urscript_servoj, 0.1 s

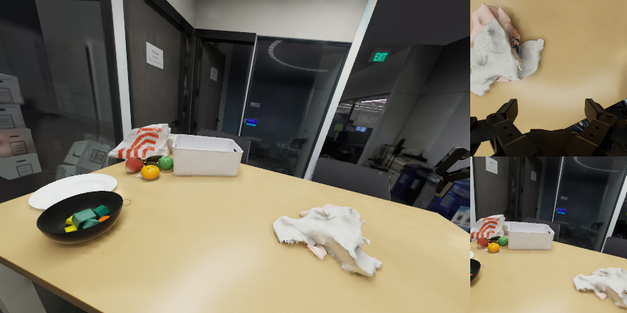R joints -200 -108 102 -85 -89 30, 388 3 308, 2 1 -100, -77 -63 -2, 85. Camera 202 514 418, 93 -15 -34, -9 -98 16
servoj([-3.4938, -1.8842, 1.7851, -1.4897, -1.5598, 0.5311])
rq_move(0)

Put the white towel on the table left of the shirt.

servoj([-3.3929, -1.7485, 1.7556, -1.5921, -1.5633, 0.7717])
